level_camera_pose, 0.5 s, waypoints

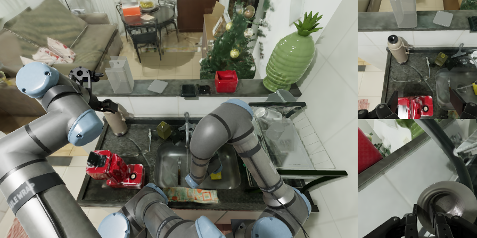R 277 861 660, 54 18 82, 63 55 -54, 25. L -305 494 432, -1 88 47, 100 2 -1, 87. Camera 1042, -2 79 62, 100 3 0
R569715415554518582563555446025 L424624358499588547600502499087

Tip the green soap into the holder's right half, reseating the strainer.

R560736378552549570548552429015
